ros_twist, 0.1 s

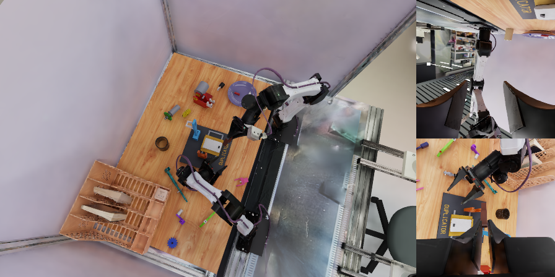R 228 -38 339, 23 84 -49, 80 12 58, 10. L 239 49 151, -50 -67 -55, 84 -52 -13, 54. Camera 214 303 1349, 10 -28 -95, -94 -34 0

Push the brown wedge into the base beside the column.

right_twist: {linear: {x: -0.089, y: -0.030, z: -0.036}, angular: {x: -0.22, y: -0.11, z: 0.26}}
right_gripper: {position: 0.000}
left_twist: {linear: {x: 0.000, y: 0.000, z: 0.000}, angular: {x: 0.00, y: 0.00, z: 0.00}}
left_gripper: {position: 0.054}
